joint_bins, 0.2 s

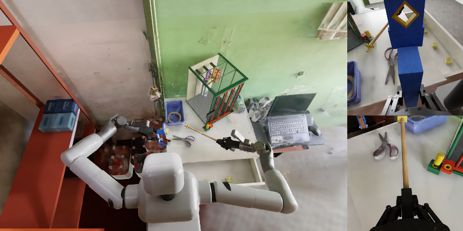R joints -70 77 48 -95 56 -7 59, 354 -349 77, 42 77 -48, 87 -49 0, 18. L joints -108 51 125 -91 -76 -9 -61, 387 65 143, -19 -87 -46, -98 21 -1, 30. Camera -133 -25 1241, 52 -1 -85, -5 -100 -1

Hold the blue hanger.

127 126 130 127 123 134 122 0 128 128 128 128 128 128 128 0
